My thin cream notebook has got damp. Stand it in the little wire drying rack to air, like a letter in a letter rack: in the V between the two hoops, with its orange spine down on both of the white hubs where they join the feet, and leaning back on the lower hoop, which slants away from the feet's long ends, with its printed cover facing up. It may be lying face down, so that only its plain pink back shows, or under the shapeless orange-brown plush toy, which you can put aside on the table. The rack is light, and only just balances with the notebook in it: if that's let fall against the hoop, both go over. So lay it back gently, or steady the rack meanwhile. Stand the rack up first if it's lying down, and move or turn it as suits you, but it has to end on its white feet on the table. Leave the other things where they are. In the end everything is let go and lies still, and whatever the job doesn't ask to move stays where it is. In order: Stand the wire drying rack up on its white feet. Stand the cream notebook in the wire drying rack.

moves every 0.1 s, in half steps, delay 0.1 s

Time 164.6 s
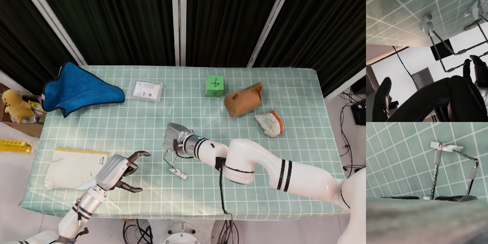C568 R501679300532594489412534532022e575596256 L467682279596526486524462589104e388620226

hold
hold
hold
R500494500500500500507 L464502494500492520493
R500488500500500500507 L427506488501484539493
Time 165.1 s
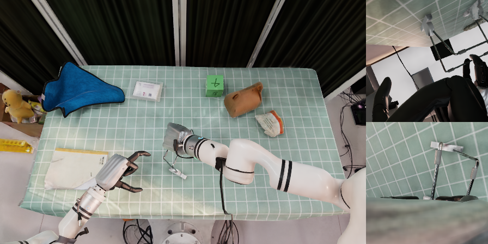C568 R501679300532594489412534532025e575596256 L466682278595529487524462589103e387619225

R501470502500500500505 L407506487499480543489
R498454501 L406506486497480544493
R497428502 L408506485498478546490
R498412501 L408506485500478544493
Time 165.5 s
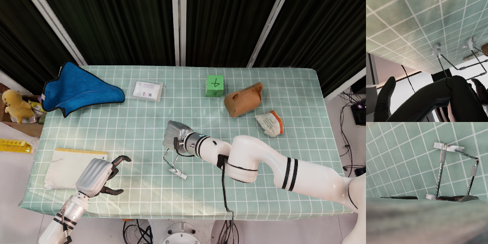C568 R501673300533594488412535531027e576591255 L448683276581558499524469592088e381608219

R516420501 L410504483499478543489
R533438498 L409504486499478543493
R561464496 L411506485499478543490
R575476495 L411506485499478543494
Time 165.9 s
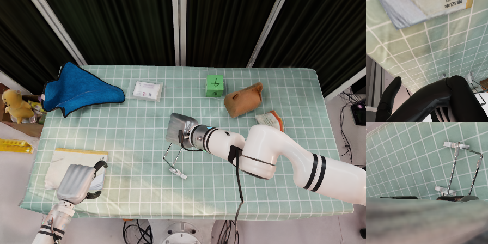C568 R506659299533594489411534531027e580582251 L430685273557582509520476595071e379604214

R584484494 L412506484500478542490
R580482495 L415506484500480542493
R580482495 L415508484500480542489
R581482494 L415508484501478543493
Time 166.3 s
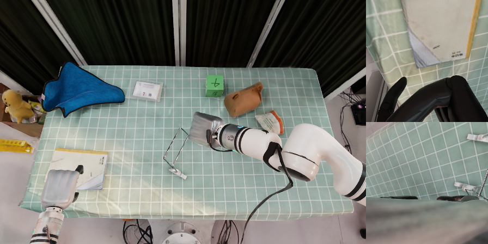C568 R522656298533594490411535531027e593581243 L411686270525596515514481597054e379607210

R583484492 L433524489502482533494
R580484492 L453540492502486523500
R580482492 L475558496499494513500
R583482495 L493570497
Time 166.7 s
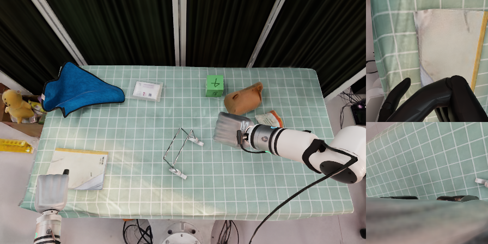C568 R538653297533594490411535530027e602582233 L398692268502599517507483598045e381616209

R552488497 L502564499
R518496497 L505552497
L503528498
L503512498
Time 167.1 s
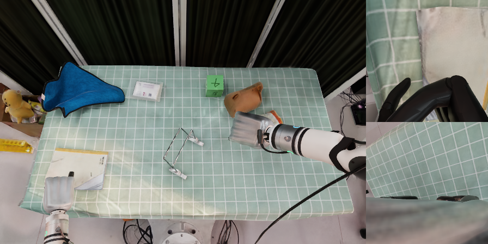C568 R547651296532594489412534531027e607583228 L398703268501599517507483598045e384624208

hold
hold
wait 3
L500504500
L500508500
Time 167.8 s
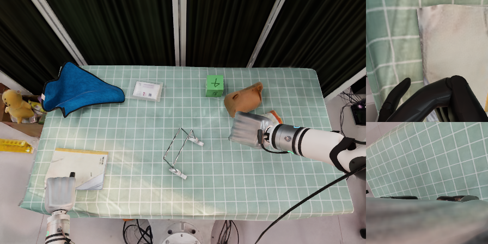C568 R547651296532594489412534532027e607583228 L398704268501599517507483598045e384625208

L500510500
L500512500
L500512500
L500512500
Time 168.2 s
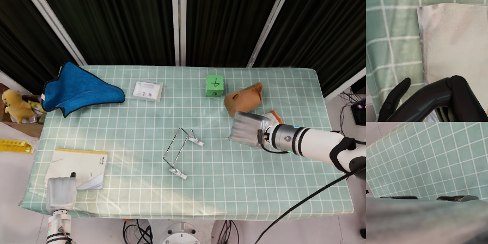C568 R547651296532594489412534532027e607583228 L398705268501599517507483598045e385626208

L500510500
L500510500
L500510500
L499512498
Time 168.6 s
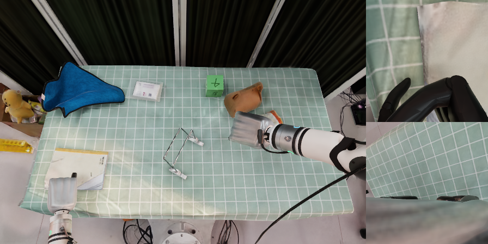C568 R547651296532594489412534532027e607583228 L398707268501599517507483598045e386627208

L499512498
L500512500
L500500500
L500500500500500500500
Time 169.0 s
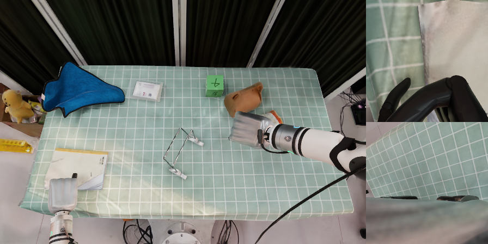C568 R547651296532594489412534532027e607583228 L398708268501598517507483598045e386628208

hold
hold
L498500501500500500490
L498500501500498500490
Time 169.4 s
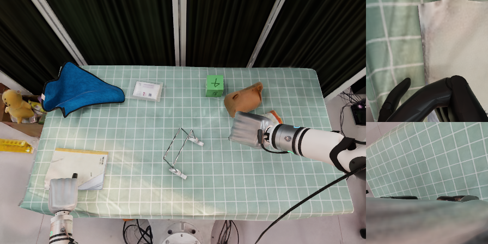C568 R547651296532594489412534532027e607583228 L398708268501598517507483598041e386628208

L498504501500498500487
L500504500500500500492
L500506500500500500487
L500508500500500500491
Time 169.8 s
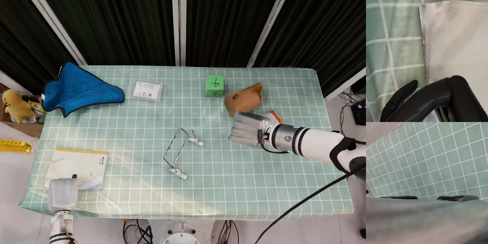C568 R547651296532594489412534532027e607583228 L398709268501598518507482598020e387629208

L500510500500500500487
L502510499500500500491
L502508499
L502506499
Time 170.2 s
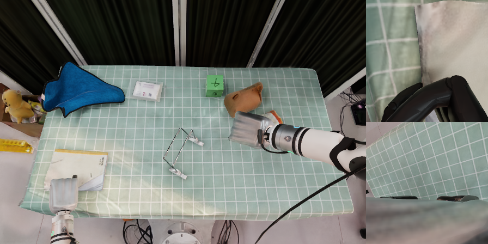C568 R547651296532594489412534532027e607583228 L397710268500598518507482598008e387630208

L502504499
L503504498
L503504498
L502504499
L502504499
L502504499
L502504499
L502504499
L502502499497500500514
L502502499494500499510
L502502499496502498514
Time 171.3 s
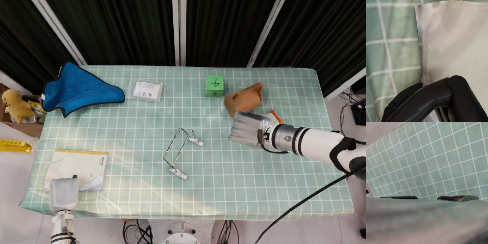C568 R547651296532594489412534532027e607583228 L397710268500598518506483598009e387630208

L502500499499502498510
L500500500500500500507
hold
hold
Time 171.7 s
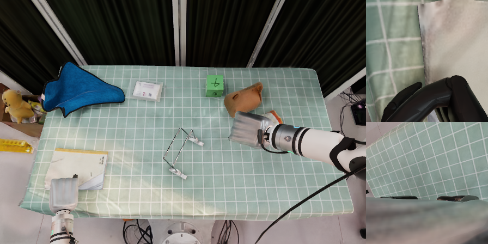C568 R547651296532594489412534532027e607583228 L398710268501599517507483598014e387629208

hold
L502504499500500500493
L502508499500500500493
L500510500498500501487
L500510497497500500490
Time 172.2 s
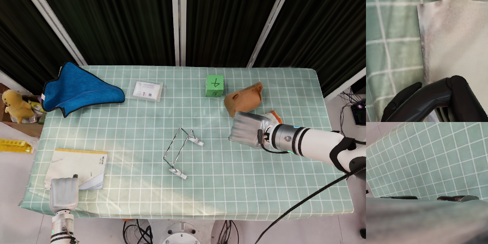C568 R547651296532594489412534532027e607583228 L398710269501598517507483598011e387629208

L502510496
L502508496
L502508496
L502508496
L502508496
L502508496
L502508496
L502508496
L502508496
L502508496
L500490497
L502474499
L498440504
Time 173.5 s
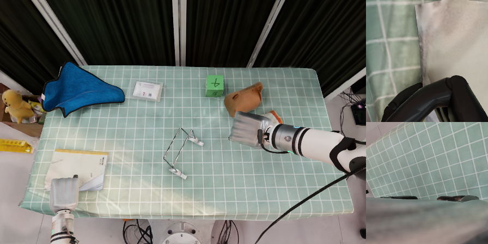C568 R547651296532594489412534532028e607583228 L398710268501599515507485599009e386627208

L493410510
L489386515504514502497
L490376517504528502497
L489382515496540505497
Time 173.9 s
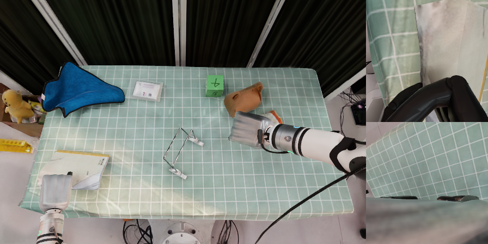C568 R547651296532594489412534532028e607583228 L399696269504599515510485598009e381617210

L492394516490544507497
L493408517490544510497
L496416518491544511497
L502424516490546514497
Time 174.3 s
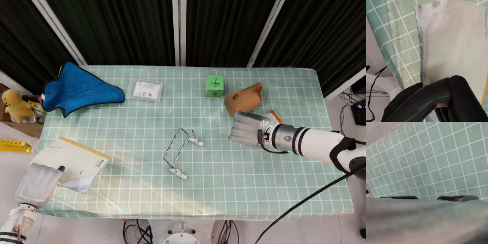C568 R547651296532594489412534532028e607583228 L399674272507600506541491591009e380580213

L502428516492546516497
L506434518492546516497
L508438519493546517497
L514442520493548517497
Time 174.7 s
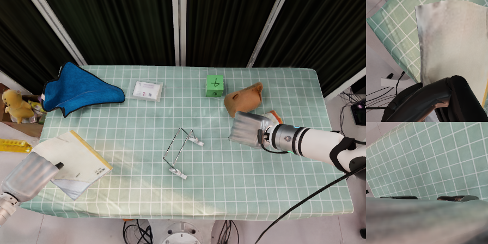C568 R547651296532594489412534532028e607583228 L401662274501600496567502574009e389559213

L518446519494548516497
L522450521496546518497
L528452522496546518497
L533454523496546518497
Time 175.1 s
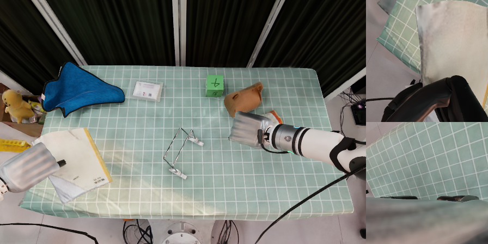C568 R547651296532594489412534532028e607583228 L405653277490599491586513550009e396551213

L536456523497548517497
L543460523499548516497
L545464522498546518497
L552466522498546518497
